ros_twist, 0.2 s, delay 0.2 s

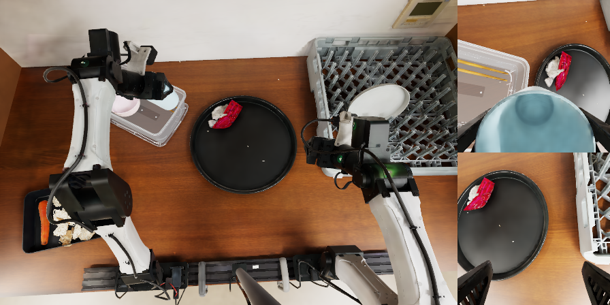R 292 -224 218, 58 17 -80, -7 -97 -25, 85. L 482 204 238, 39 -43 -81, -31 -89 32, 74. Camera 26 34 897, 36 -2 -93, -5 -100 0

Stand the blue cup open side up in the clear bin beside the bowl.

right_twist: {linear: {x: -0.005, y: -0.003, z: 0.001}, angular: {x: -0.01, y: 0.01, z: 0.03}}
right_gripper: {position: 0.084}
left_twist: {linear: {x: -0.025, y: 0.055, z: -0.189}, angular: {x: 0.34, y: 0.31, z: -0.14}}
left_gripper: {position: 0.034}
